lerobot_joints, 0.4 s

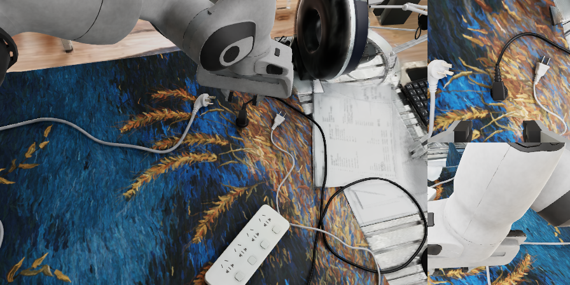R joints 10 49 5 -82 -18 130 7, 705 159 121, 4 -17 -98, 90 -42 11, 45. Camera 481 -280 820, 17 43 -88, 97 -23 8
{"j1.pos": 10.5, "j2.pos": 49.1, "j3.pos": 5.2, "j4.pos": -82.4, "j5.pos": -18.4, "j6.pos": 129.9, "j7.pos": 6.6, "grip.pos": 58}

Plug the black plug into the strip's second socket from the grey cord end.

{"j1.pos": 10.8, "j2.pos": 50.6, "j3.pos": 5.2, "j4.pos": -80.2, "j5.pos": -18.8, "j6.pos": 128.2, "j7.pos": 5.7, "grip.pos": 60}
